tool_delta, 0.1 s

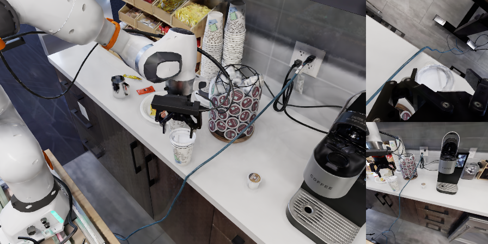R -18 683 655, -5 98 -18, -97 0 24, 88. Camera 863, 0 69 72, 100 0 0

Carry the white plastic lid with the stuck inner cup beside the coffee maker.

R501494547501501500500
